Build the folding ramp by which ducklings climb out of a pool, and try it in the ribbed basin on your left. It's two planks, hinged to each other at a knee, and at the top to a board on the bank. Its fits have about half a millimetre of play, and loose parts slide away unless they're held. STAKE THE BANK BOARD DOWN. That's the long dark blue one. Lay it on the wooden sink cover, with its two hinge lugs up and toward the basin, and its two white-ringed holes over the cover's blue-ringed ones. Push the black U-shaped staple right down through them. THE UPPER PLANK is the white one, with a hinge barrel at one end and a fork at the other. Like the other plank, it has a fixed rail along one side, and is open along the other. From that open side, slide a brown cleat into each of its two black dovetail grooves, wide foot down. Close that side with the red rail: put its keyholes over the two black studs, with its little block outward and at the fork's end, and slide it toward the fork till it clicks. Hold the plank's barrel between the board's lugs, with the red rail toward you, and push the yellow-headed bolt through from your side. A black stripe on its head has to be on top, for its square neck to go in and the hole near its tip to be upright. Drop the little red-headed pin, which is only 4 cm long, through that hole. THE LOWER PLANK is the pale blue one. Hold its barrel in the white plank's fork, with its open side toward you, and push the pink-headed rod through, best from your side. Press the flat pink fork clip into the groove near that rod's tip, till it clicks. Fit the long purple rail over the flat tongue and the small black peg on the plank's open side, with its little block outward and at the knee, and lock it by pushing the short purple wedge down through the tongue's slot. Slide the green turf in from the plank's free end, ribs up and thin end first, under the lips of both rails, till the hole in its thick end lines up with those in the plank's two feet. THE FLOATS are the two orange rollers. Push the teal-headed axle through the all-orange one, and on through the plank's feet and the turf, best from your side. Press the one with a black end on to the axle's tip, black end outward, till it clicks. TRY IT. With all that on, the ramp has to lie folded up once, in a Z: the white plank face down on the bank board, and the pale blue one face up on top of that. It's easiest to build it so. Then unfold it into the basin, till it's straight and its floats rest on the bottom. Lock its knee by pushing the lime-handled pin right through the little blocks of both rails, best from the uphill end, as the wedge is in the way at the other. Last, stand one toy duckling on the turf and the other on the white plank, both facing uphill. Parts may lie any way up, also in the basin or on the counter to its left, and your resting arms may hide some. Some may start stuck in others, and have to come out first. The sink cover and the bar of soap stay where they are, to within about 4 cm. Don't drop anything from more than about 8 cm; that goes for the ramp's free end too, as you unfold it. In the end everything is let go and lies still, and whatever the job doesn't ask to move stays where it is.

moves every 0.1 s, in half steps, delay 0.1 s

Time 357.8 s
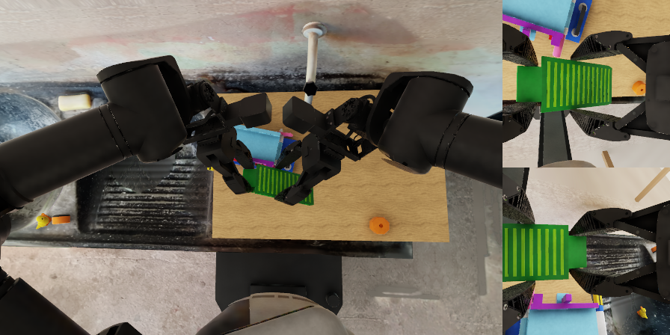C581 R503672263438570465502546589075e596578241 L491670265538581456498453412046e413581244

R500500502500500500513
R500500500500500500511
R500500500500500500505
hold
hold
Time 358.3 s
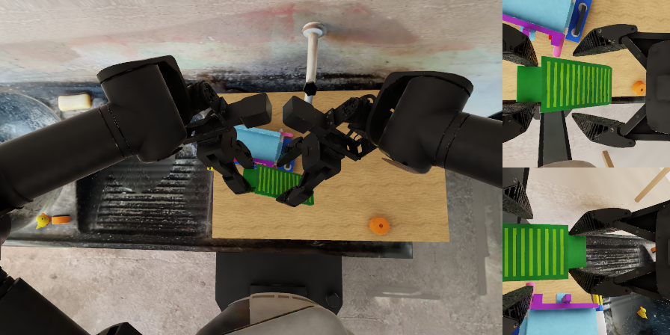C581 R503672263438570465502546589086e596578240 L491670265538581456497453412046e413581244

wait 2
R519480511
R538458521
R529470522
R511492509
R506502499
R506502499
